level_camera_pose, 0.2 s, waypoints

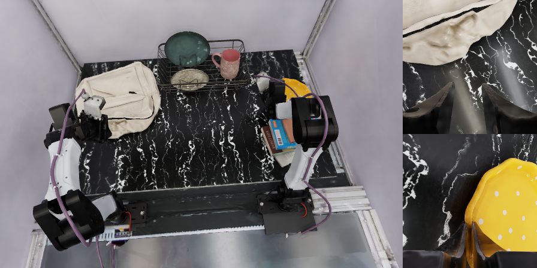R 296 902 671, 5 58 81, 82 -49 29, 5. L -377 785 443, 21 70 68, 96 0 -29, 33. Camera 932, -2 88 48, 100 2 0
R574725418505558581582451529005 L406696361521570568596500471033

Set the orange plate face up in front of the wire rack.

R574719418505557582583452528000 L406696361520570568596500471033
